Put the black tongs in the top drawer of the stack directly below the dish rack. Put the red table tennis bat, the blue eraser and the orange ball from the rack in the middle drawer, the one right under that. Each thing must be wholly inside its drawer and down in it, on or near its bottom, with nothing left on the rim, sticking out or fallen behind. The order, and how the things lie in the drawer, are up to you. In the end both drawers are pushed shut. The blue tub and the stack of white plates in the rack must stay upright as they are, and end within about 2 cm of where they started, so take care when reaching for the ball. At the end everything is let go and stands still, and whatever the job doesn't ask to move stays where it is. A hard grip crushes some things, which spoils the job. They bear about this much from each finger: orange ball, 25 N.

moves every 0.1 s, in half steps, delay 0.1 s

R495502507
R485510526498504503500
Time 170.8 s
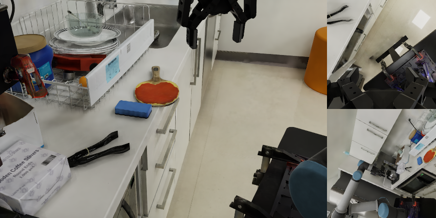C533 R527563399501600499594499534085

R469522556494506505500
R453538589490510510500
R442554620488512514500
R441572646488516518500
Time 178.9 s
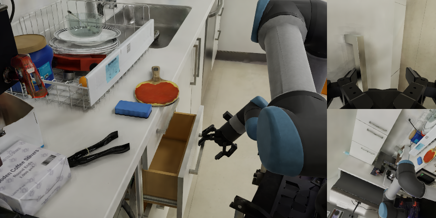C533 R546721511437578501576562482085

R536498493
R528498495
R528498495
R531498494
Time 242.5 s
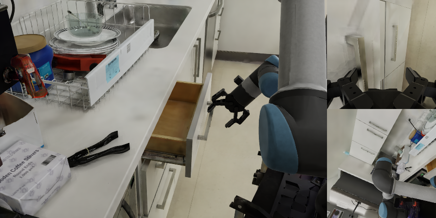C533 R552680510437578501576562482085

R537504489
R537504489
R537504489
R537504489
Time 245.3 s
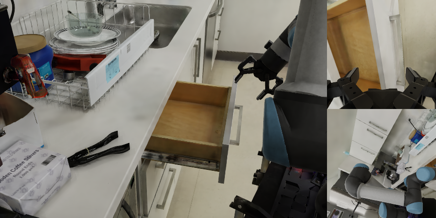C533 R569640494450587506580548464085

R420428440489530473500
R420428440489530473500
R420428440488530475500
R421430439488530475500
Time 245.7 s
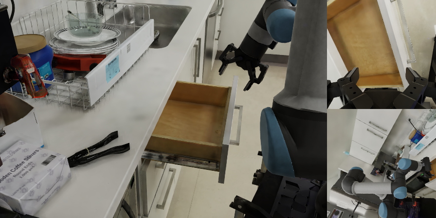C533 R555626483467594507578532446085

R421430439488530475500
R420428440489530473500
R419426442489530473500
R420426440491530474500
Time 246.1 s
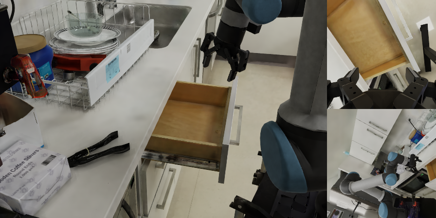C533 R540613472484599505570515430085

R421426441491530474500
R450452463494518484500
R477478487497508493500
hold
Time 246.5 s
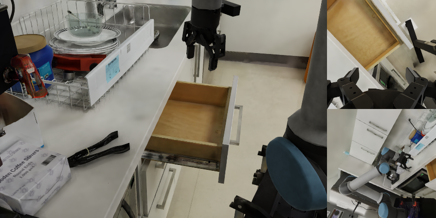C533 R528602463497600501559502420085

hold
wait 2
R484506499
R438522484
R373544459498500499500
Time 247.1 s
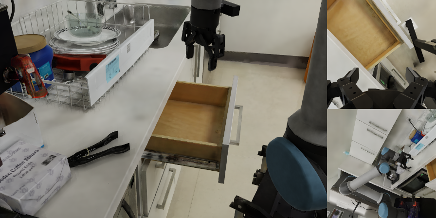C533 R526603462497600501559503419085

R315566427498502496500
R279584390
R271598353
R283604325499502497500
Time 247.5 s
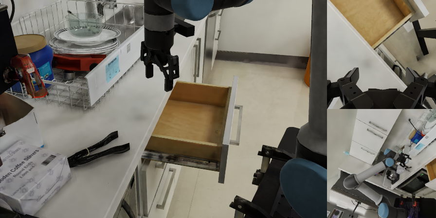C533 R494614448499600500559501419085

R316600319
R362584340
R418556390500502500500
R465526449
